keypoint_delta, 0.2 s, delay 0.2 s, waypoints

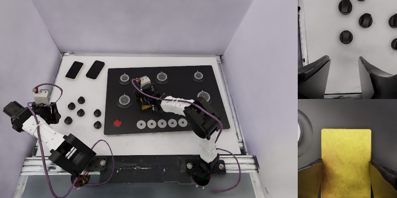R -4 938 543, -34 65 68, 89 0 45, 70. L -447 820 371, 3 71 71, 100 -2 -2, 46. Camera 992, 2 87 50, 100 -2 0

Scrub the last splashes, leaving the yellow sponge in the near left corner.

R506499510546523498470521462 L501500501504501498495501497
